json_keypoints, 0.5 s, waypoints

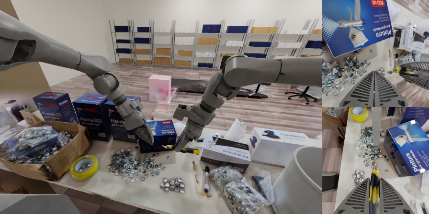R 196 -58 170, 7 36 -93, 97 -25 -2, 26. L 232 66 167, -12 -51 -85, -19 -83 53, 0. Base. Camera -229 25 635, 86 -1 -51, 0 -100 1
{"right": {"points": [187.2, -100.7, 282.1, 173.7, -52.1, 170.8, 218.7, -63.7, 170.0]}, "left": {"points": [247.1, 127.8, 268.9, 230.5, 57.9, 172.3, 234.3, 74.4, 161.7]}, "base": [0.0, 0.0, 0.000]}

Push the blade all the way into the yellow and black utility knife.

{"right": {"points": [192.4, -98.0, 289.9, 184.1, -50.8, 178.5, 219.0, -58.8, 178.2]}, "left": {"points": [242.0, 118.1, 266.2, 225.4, 48.2, 169.6, 229.2, 64.7, 159.0]}}
